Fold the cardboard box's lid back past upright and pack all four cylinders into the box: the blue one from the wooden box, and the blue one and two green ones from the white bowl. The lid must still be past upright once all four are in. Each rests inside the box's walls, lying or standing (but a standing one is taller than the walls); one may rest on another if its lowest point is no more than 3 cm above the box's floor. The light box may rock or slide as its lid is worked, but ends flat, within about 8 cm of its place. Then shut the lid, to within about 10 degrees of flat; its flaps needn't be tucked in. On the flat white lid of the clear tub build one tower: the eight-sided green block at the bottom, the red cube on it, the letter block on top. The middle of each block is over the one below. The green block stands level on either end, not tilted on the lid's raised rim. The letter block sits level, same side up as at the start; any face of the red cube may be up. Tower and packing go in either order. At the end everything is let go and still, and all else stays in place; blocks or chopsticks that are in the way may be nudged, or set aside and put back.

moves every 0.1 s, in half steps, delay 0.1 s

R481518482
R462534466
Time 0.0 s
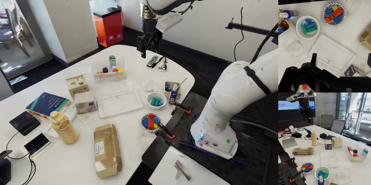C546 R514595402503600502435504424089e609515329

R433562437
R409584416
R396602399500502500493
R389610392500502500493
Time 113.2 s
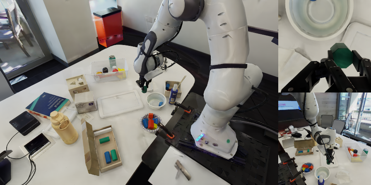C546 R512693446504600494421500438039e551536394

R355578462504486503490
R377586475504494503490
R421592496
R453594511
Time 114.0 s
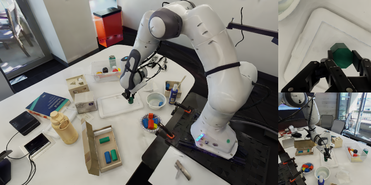C546 R487711435505600495429500429039e534552394

R487534514
R487526514
R487518514
R489514514
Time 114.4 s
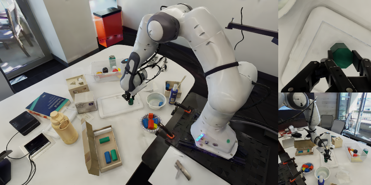C546 R487714435505600495429500429039e533555395

R489514514
R489514512
R492514511
R494512507
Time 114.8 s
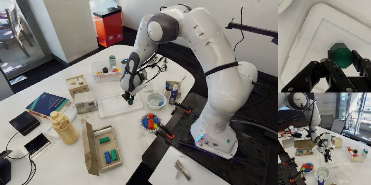C546 R486715436504600496429500429039e532556396

R497508504
hold
hold
hold
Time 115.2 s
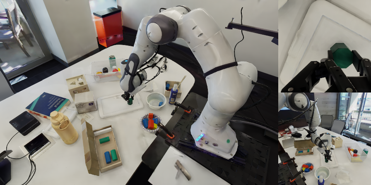C546 R485716437503600497429500429039e532557396

hold
R502502500500500500521
R502502500500500500520
R502502500500500500521
R500500500500500500513
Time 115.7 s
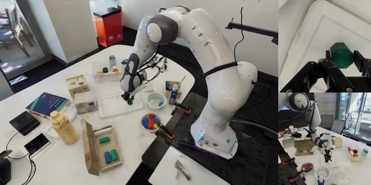C546 R485717437503600497429500429050e532557396

R500496500
R498494500
R498492500
R500494498
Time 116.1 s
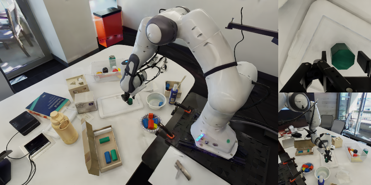C546 R485717437503600497429500429059e532558396

R500494498
R500494498
R501494496
R501494496
R503476495
R506458493
R510436490
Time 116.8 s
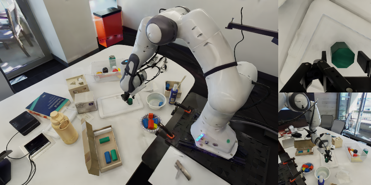C546 R485716437503600498429500429059e532557396

R518418483
R550418457492518498500
R579422434486534497500
R613438409480560498493
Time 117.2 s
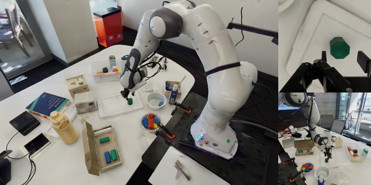C546 R486707437502600498427500432059e535550394

R632450394474578499493
R639462390472590498494
R637468391472594496500
R626476395476588495500
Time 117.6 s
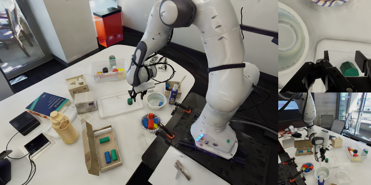C546 R503702424501599485407495464052e544540392

R615482397479580494500
R590492410485562495500
R569498424489546496500
R538496453495528497500
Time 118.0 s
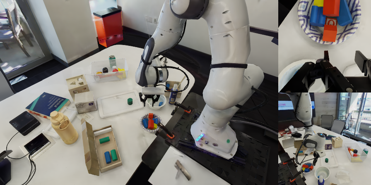C546 R519702410497597475400497501051e552535393

R518494473498516500500
R504492489500510500500
R499490496500506502500
R498490498500506502500
